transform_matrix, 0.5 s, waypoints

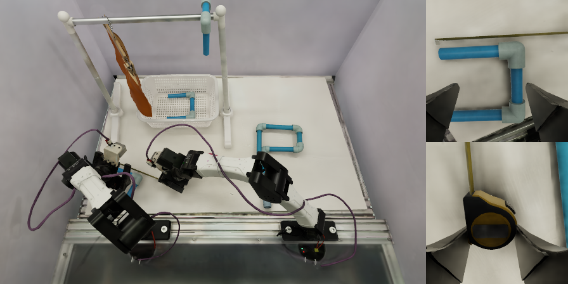R 183 184 29, 17 40 -90, 93 -37 1, 54. L 181 406 91, 55 -25 -79, -40 -92 1, 86. Camera -164 49 967, 49 0 -87, 0 -100 0
right matrix: 0.329 0.930 0.166 0.183 0.837 -0.368 0.404 0.184 0.437 0.006 -0.899 0.029; gripper: 0.054
left matrix: 0.730 -0.399 0.555 0.181 -0.308 -0.917 -0.254 0.406 0.610 0.014 -0.792 0.091; gripper: 0.086

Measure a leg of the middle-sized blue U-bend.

right matrix: 0.328 0.930 0.165 0.183 0.836 -0.367 0.408 0.185 0.440 0.005 -0.898 0.029; gripper: 0.074
